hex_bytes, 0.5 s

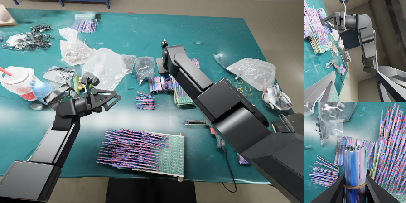R 76 500 451, -7 94 33, 98 -1 22, 31. L -124 426 265, 94 -11 31, 0 -94 -35, 67. Base. Camera 651, 2 87 50, 100 -3 0

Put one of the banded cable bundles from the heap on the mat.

31CC776179DC7FC31FE71800800800800800800518800800805
